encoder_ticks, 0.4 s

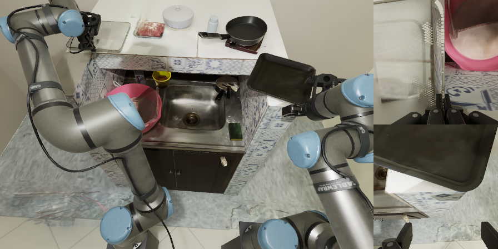R joints -73 -55 -111 -78 82 16, 378 -344 417, 47 -2 -88, -2 -100 2, 88. L joints -58 -112 -54 -89 83 121, 684 512 428, 26 0 -96, -96 0 -26, 4. Camera -106 32 1018, 57 3 -82, 7 -100 1
1220,1419,781,1158,2981,2227,88,1392,771,1432,1033,2987,3426,4

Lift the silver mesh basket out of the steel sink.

1220,1419,781,1158,2981,2227,88,1389,770,1421,1043,2988,3424,0
